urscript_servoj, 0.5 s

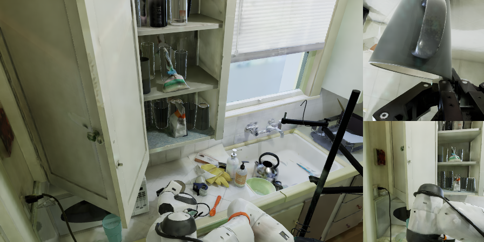R joints -111 -69 114 -150 12 197 67, 517 -213 100, 44 -76 -48, 80 57 -19, 7. Camera -36 652 1154, 41 -75 -52, -88 -48 0
servoj([-1.9439, -1.1957, 1.9942, -2.6131, 0.2115, 3.4441, 1.1615])
rq_move(234)

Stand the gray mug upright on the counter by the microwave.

servoj([-1.9418, -1.1881, 1.9971, -2.6167, 0.2091, 3.4351, 1.1667])
rq_move(110)
